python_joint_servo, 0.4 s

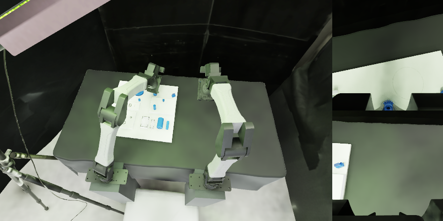R joints 6 96 85 -50 3 5, 379 -213 151, 50 1 -87, 0 -100 -1, 40. L joints -21 128 102 -29 -3 -5, 497 61 34, 55 -16 -82, -27 -96 0, 12. Camera -170 -43 932, 52 3 -86, 6 -100 1
right.servo_j([0.108, 1.672, 1.489, -0.870, 0.050, 0.095])
right.gripper.move(0.040)
left.servo_j([-0.372, 2.234, 1.774, -0.506, -0.052, -0.084])
left.gripper.move(0.012)

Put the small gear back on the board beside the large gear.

left.servo_j([-0.372, 2.233, 1.780, -0.524, -0.055, -0.083])
left.gripper.move(0.000)
